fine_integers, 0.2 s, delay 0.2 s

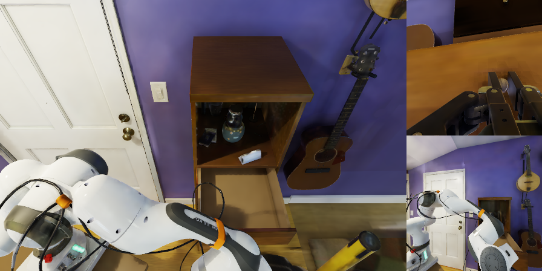R 652 234 -448, -7 74 -67, -99 -10 -1, 14. Camera 624 -75 401, -26 64 -72, 92 38 0
65205,23400,-44785,-18295,16456,8008,1403

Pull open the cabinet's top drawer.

65463,22881,-44790,-18609,16159,8288,12
